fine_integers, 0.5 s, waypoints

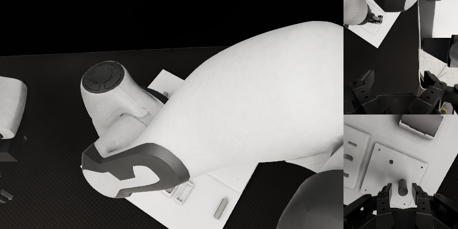R 454 108 52, 0 0 -100, -98 21 0, 36. L 327 246 322, 0 -1 -100, -100 0 0, 85. Camera 156 5 771, 50 -1 -87, -2 -100 0
45400,10787,5235,-19764,24376,-45,3588,32706,24575,32154,22138,-22098,112,8495

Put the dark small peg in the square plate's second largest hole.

45241,10345,9799,-19555,24510,-13,3571,32702,24573,32150,22136,-22099,109,8494
